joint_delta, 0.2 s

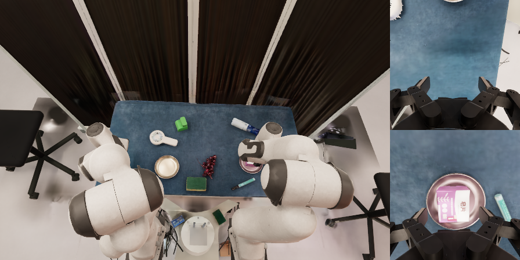R joints -4 -2 -5 -160 -1 158 40, 375 -313 80, 0 -1 -100, -100 6 0, 85. L joints 54 -17 -31 -163 -16 147 83, 323 411 135, 1 0 -100, -100 0 -1, 85. Camera -82 26 1231, 47 0 -88, 2 -100 1

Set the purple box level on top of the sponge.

L517516505517521497504501
